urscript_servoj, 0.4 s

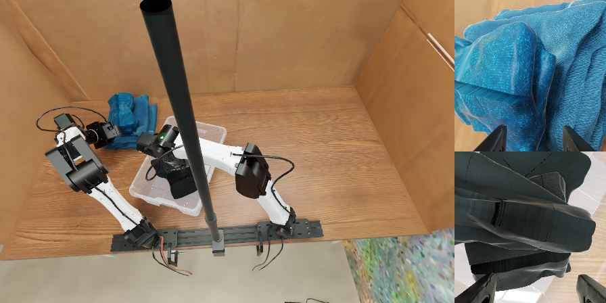R joints 65 120 117 -81 19 51, 234 113 181, 33 -5 -94, 20 -97 12, 59. L joints 36 116 85 -30 42 107, 446 438 118, 68 -34 -65, -74 -28 -62, 41. Camera -189 -31 926, 52 -3 -85, -7 -100 -1
servoj([1.1372, 2.0945, 2.0476, -1.4219, 0.3263, 0.8935]) # right
rq_move(90) # right
servoj([0.6355, 2.0260, 1.4758, -0.5265, 0.7392, 1.8598]) # left
rq_move(142) # left

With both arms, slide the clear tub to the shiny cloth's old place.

servoj([1.0609, 1.9144, 1.7750, -1.2973, 0.4026, 1.0870]) # right
rq_move(88) # right
servoj([0.6341, 1.8358, 1.3935, -0.6064, 0.7091, 1.5741]) # left
rq_move(89) # left
